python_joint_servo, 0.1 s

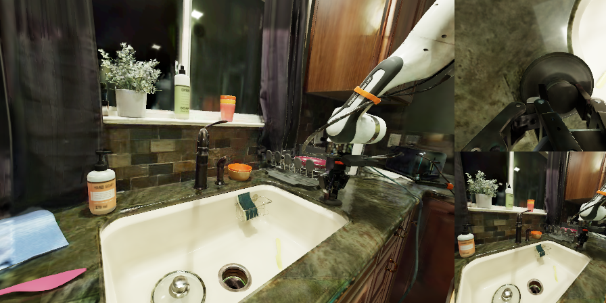R joints -3 7 -13 -143 4 149 -4, 444 -128 24, -4 2 -100, 27 96 0, 34. Camera 100 608 309, 82 -54 -19, -53 -84 7
arm.servo_j([-0.048, 0.124, -0.231, -2.493, 0.071, 2.593, -0.073])
arm.gripper.move(0.034)

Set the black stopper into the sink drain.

arm.servo_j([-0.027, 0.023, -0.227, -2.488, 0.016, 2.496, -0.011])
arm.gripper.move(0.000)
